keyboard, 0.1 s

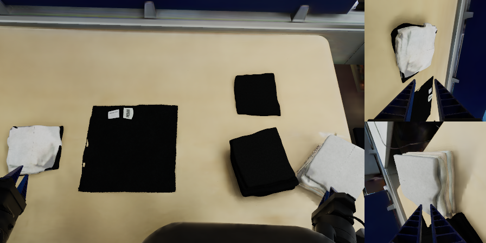R 416 778 137, 49 61 62, -38 79 -48, 16. L -469 791 194, -12 50 86, -7 -87 50, 37. Camera 889, 0 91 41, 100 0 0

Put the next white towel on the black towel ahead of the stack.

R> d2 f1 s2 x1
